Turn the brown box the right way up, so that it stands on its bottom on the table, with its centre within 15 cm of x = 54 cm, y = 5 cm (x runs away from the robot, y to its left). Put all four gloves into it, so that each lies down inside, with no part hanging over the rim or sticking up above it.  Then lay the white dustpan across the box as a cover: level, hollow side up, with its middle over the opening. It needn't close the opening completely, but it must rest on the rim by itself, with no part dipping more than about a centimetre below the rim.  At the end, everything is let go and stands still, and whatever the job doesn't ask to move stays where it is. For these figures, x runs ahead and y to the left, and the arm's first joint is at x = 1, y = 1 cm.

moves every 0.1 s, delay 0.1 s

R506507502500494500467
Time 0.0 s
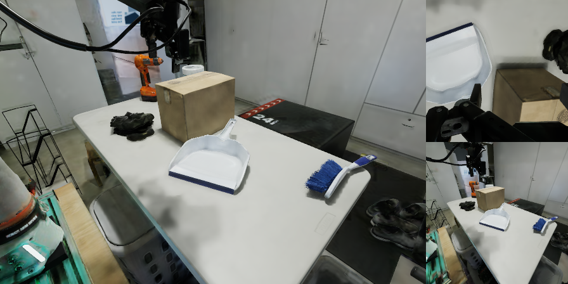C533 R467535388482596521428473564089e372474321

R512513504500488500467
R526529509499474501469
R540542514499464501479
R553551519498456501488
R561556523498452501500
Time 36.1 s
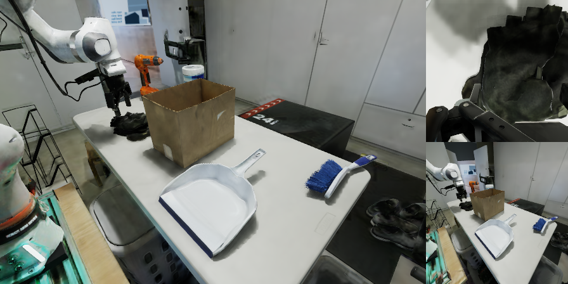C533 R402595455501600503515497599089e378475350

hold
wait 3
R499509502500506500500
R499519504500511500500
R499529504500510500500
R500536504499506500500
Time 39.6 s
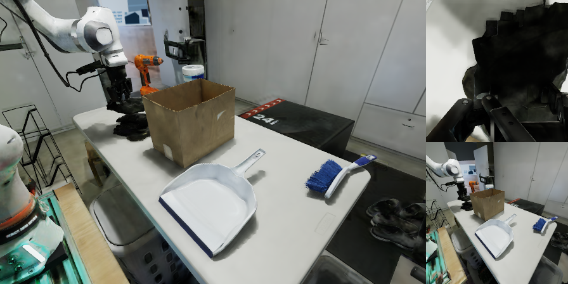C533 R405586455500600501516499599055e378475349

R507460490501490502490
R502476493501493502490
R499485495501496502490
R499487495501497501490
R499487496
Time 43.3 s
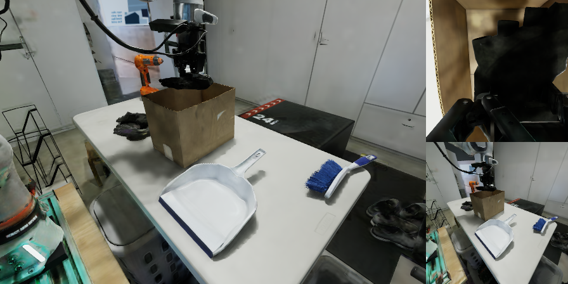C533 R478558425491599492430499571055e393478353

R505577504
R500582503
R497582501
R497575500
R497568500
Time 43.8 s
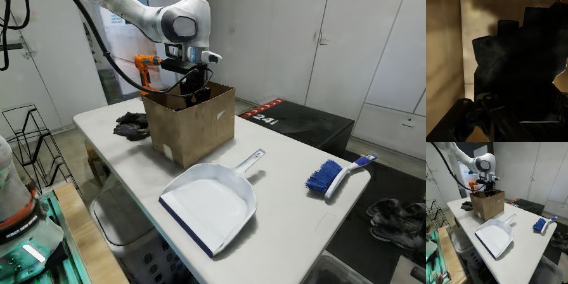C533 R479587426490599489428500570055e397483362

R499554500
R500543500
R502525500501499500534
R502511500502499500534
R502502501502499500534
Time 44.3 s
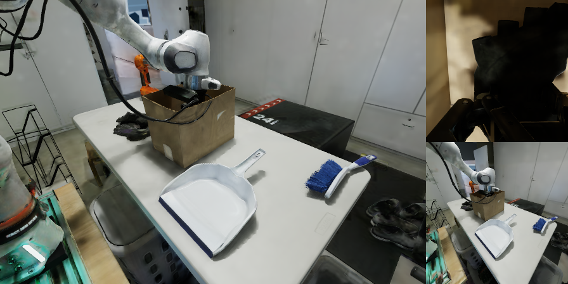C533 R478607426490599488428501570058e400487368

R501498501502499500527
R501498501502499500519
R500498501502499500510
R500497500
R499497500
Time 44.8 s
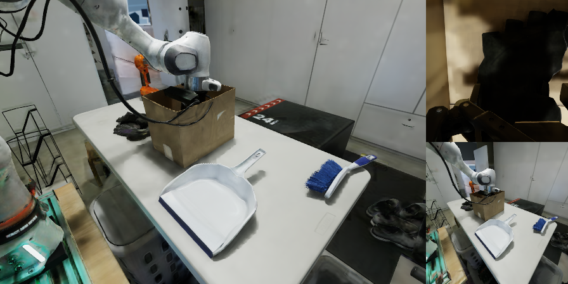C533 R479607426491599489428501569089e401487368

R499497499
R498498500
R498499499
R498500499
R498501499
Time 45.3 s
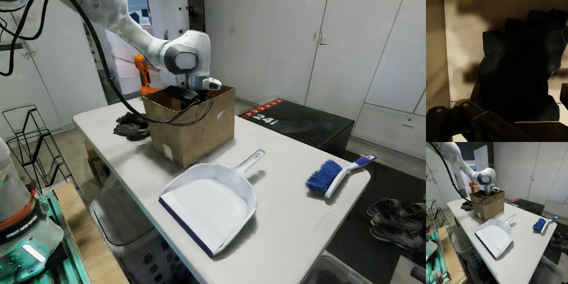C533 R479606427491599490428500569089e401487367

hold
hold
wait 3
R500488500
R500477500
R500451500
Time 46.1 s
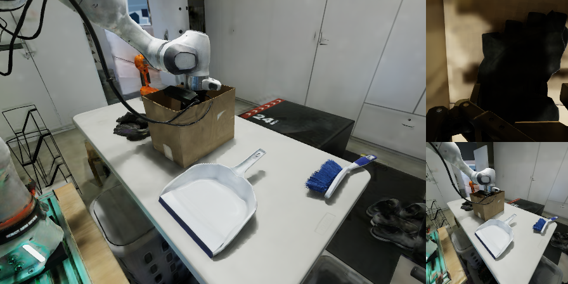C533 R479606426491599491428499569089e400486366

R499429498
R500412497
R502403495497500500500
R502403494496502499500
R501407494495502499500
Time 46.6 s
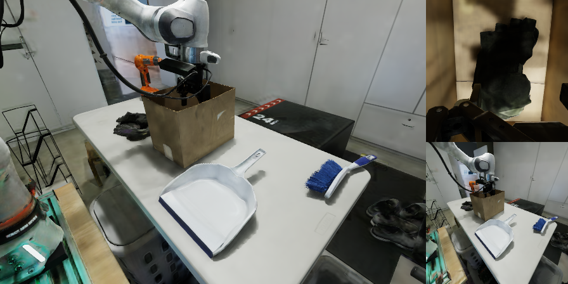C533 R478580428489599495427496568089e396481358

R491423502494507498500
R482438509494511498500
R464461523494517497500
R449478532494522496500
R438492538494527495500
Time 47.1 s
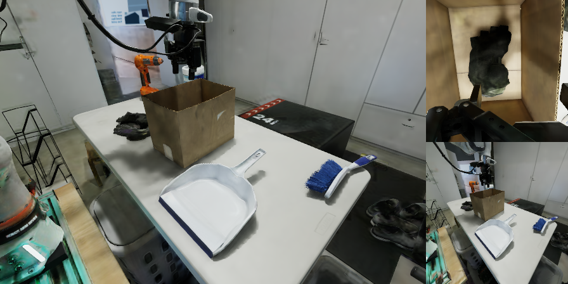C533 R470554433489599497434495575089e391477352

R431499540495529495500
R432511537495529495500
R437519535497529494500
R444535531497527493500
R450548528498526493500
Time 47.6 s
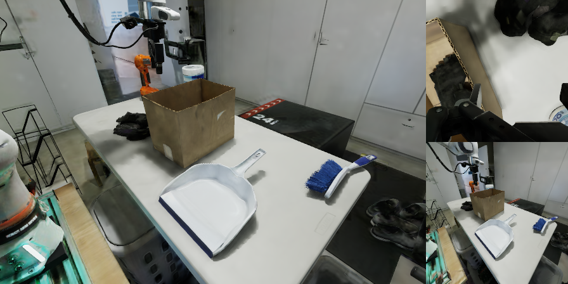C533 R443555450491600498462498593089e385476351

R454560526498524494500
R456566525498523494500
R457570526498522494500
R458571529498522494500
R459572531498522495500
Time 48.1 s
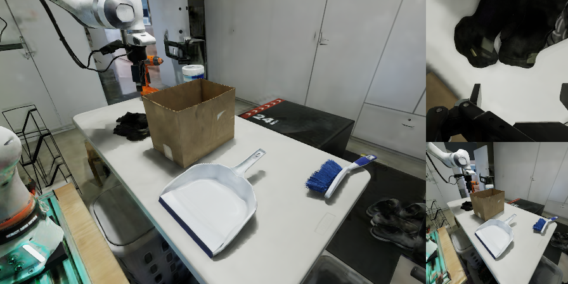C533 R421575462495600501490498599089e382477355

R459571532498521495500
R469560527498518495500
R477548523498514495500
R491530515498509496500
R501516509498506496500
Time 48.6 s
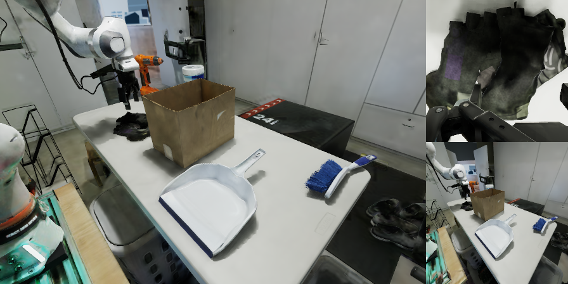C533 R405597471497600502511499599089e381480365

R507506505498504497500
R509502504498502497500
R508502504498502497500
R508502504498501497500
R507502504498501497500
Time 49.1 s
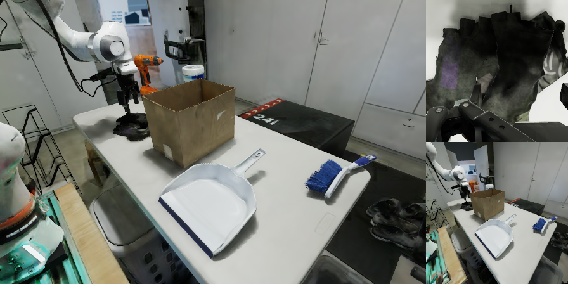C533 R404599472498600502514499599089e380481367

R505503503
R503504502
R500503500
hold
R498499499
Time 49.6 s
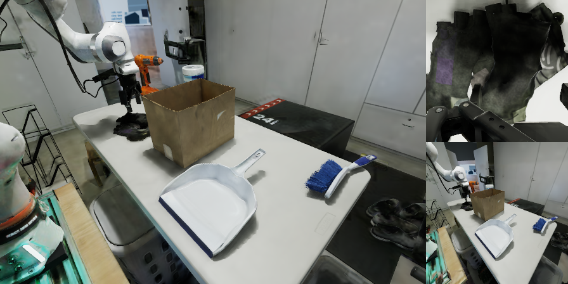C533 R406600473501600500515499599089e381482369

R499498499
R499498499
R500499498
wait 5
R499507498500508500500
R500514498500517500500
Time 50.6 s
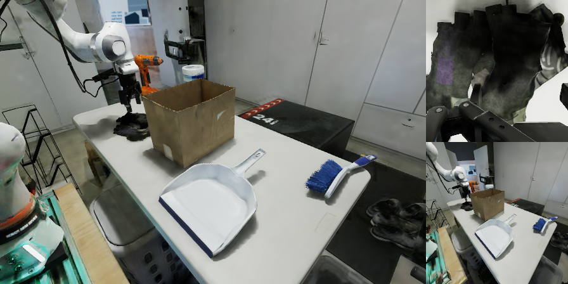C533 R406600473501600500516500599089e381483369

R500525499500516500500
R499534500501511500500
R500537503502505500500
R500537504502503501500
R500532504
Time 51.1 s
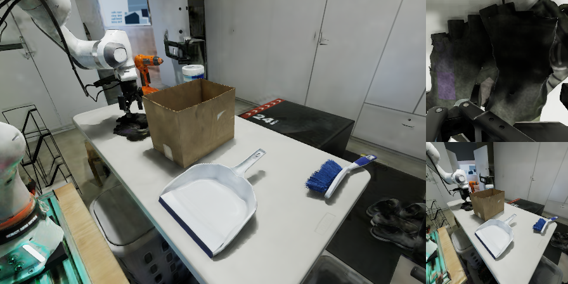C533 R406608471501600498529502596089e381484372

R499528505503501501500
R499519506503501501460
R498512505503501501460
R498506505503501501460
R498503505503501501460
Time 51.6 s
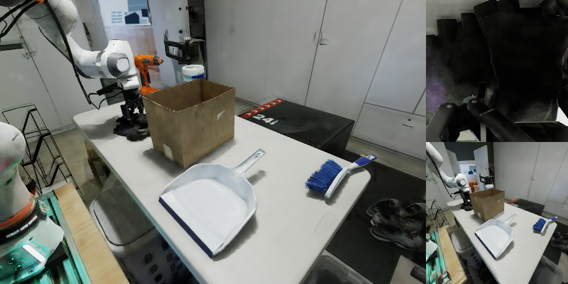C533 R407615471502600497529502596073e381487376

R498503504503501501460
R498503504503501501460
R498503504503501501460
R498503502
R498503501
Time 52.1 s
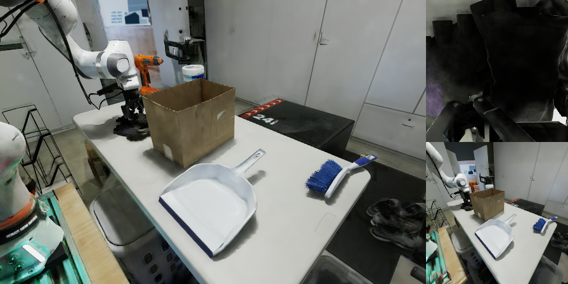C533 R406615472502600499529500596068e381487376

R498503500
R498502500
R498495500
R499487499
R499469499
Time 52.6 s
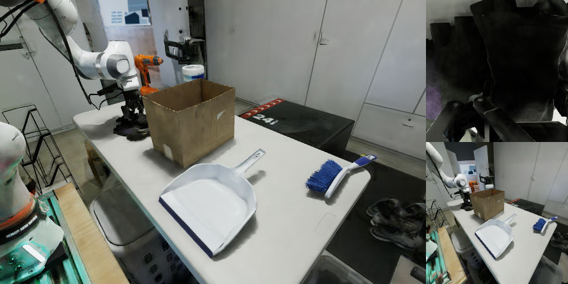C533 R406615473501600501530499595068e381486376

R499451498
R503434495498496501490
R507422491498492501490
R516416485498484500490
R523416480498479500490
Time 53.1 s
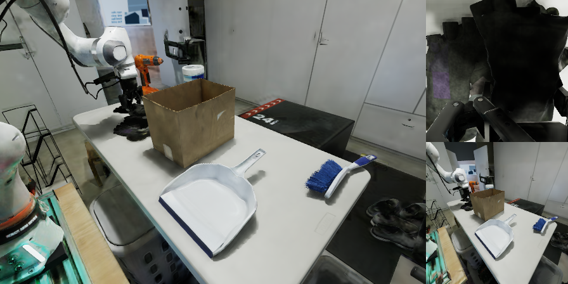C533 R406601474500600502526498596068e381483369

R523431479497480499490
R522445481497483499490
R515466486497488499490
R510480490496492499490
R508489492496496498490
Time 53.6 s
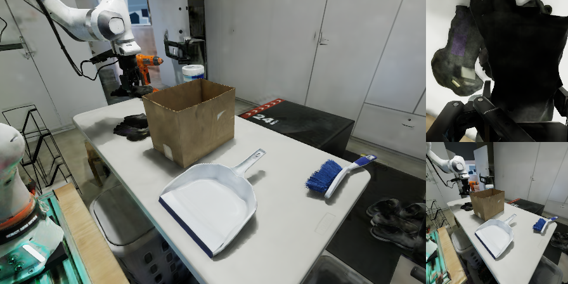C533 R412581470499600503508497600068e380478359

R507492493496497498490
R507491494496498498490
R507491494496498498490
R507491495497498498490
R507493497
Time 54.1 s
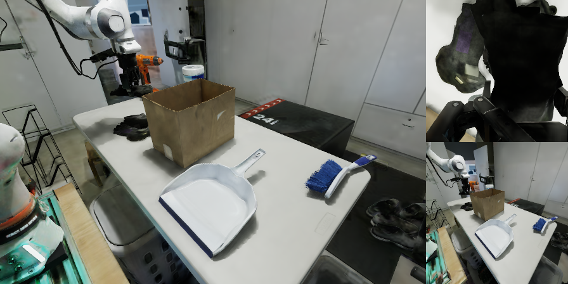C533 R412580468499600501505499600068e380478359

R504496499
R502499499
hold
hold
hold
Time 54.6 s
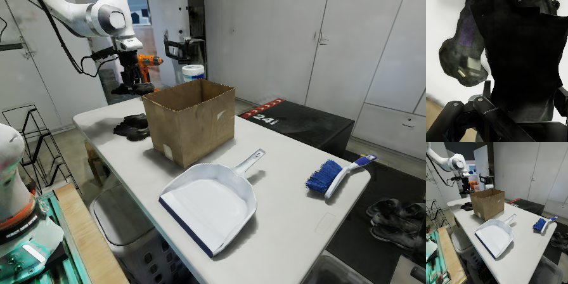C533 R414578468501600500504500600068e381478358

hold
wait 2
R507494495500496500490
R514488491500491500490
R530472480500481500490
R544456470500473500490
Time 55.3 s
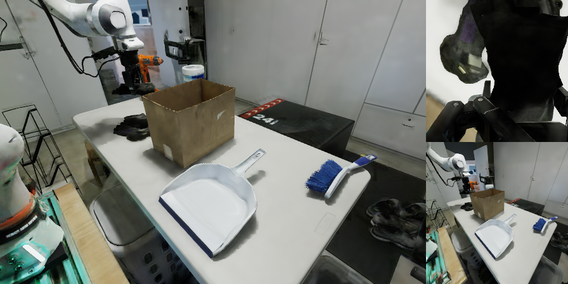C533 R416578467501600499498501600068e381478357

R554444463501467500490
R558439460501464501490
R559445458501465501490
R559453458501467501490
R561469458501472500490
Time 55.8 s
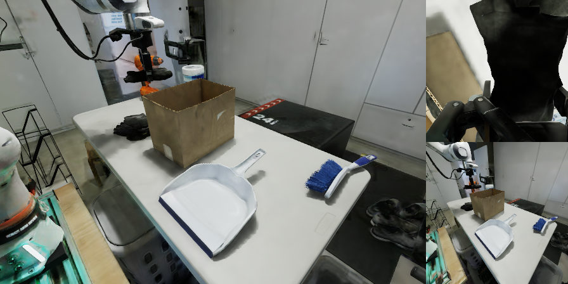C533 R437559453500600500459500591068e382475349

R564481458500476500490
R568493457500481500490
R570499457500484500490
R570505458500486500490
R569508461500487500490
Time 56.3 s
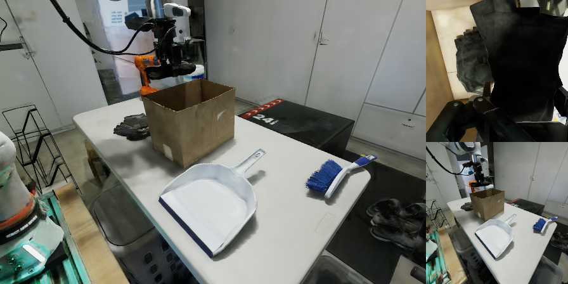C533 R463553435500600500436500577068e385475344

R554525474500490500490
R540541487500492500490
R522561502501495500490
R509576511502497500490
R501585513503499500490
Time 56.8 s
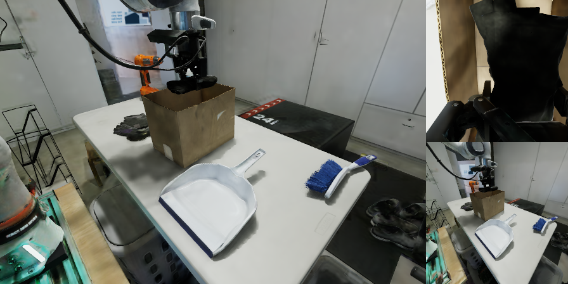C533 R480564423500600497428502570068e390476348

R497586512504500500490
R496578510504500500490
R496569509504500500490
R498555508504501500490
R500544507504501500490
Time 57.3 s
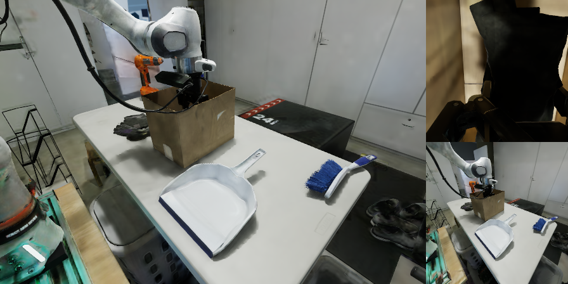C533 R479593425500600496427502568068e394480356

R501527507504501500521
R502514506505501499521
R502505506505501499521
R502501506505501499514
R501501505504501500506
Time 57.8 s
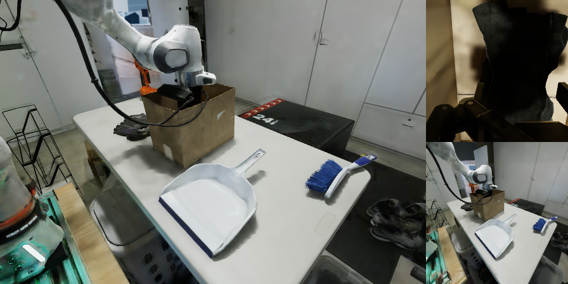C533 R479602425500600496427502568086e396482360

R500501505504501500500
R500501504503501500500
R499501502
hold
hold
